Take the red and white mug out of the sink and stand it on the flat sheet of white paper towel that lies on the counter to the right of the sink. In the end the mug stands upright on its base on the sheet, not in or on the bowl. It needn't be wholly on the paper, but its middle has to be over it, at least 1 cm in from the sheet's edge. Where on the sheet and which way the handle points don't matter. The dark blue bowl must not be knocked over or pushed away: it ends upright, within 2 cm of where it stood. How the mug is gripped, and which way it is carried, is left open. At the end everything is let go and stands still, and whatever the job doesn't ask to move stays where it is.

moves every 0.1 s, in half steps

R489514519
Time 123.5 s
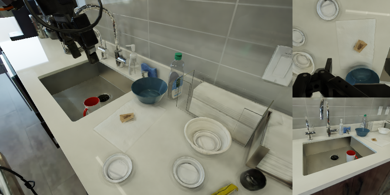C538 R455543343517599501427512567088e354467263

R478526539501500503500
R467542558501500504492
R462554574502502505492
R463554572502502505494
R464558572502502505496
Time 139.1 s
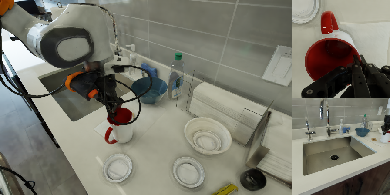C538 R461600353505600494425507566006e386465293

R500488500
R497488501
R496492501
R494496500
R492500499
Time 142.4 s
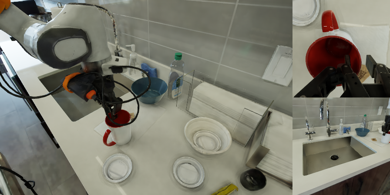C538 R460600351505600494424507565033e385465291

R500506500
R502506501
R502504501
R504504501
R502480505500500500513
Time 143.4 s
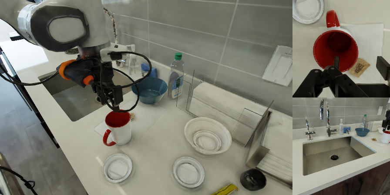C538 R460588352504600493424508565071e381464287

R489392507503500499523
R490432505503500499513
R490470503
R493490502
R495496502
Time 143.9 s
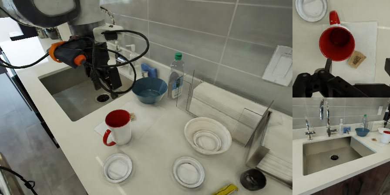C538 R460577352505600494424508565089e376463281

R495496502
R495496502
R497496503
R497496503
R499496502
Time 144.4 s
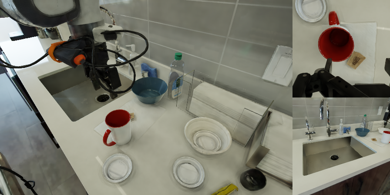C538 R459577353505600494424508564089e376463281

R499496502
R499496502
R499496502
hold
hold
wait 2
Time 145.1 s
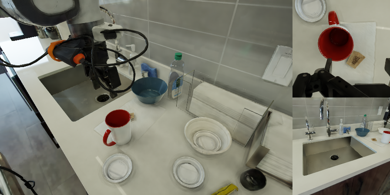C538 R459577353505600494424507565089e376463281

hold
hold
hold
hold
hold
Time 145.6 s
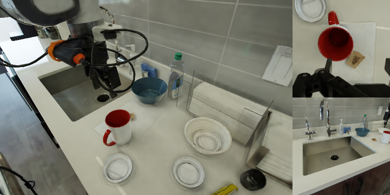C538 R459577353505600494424507565089e376463281

hold
hold
hold
hold
hold
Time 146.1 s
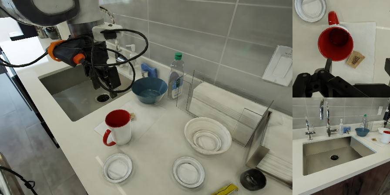C538 R459577353505600494424507565089e376463281

done
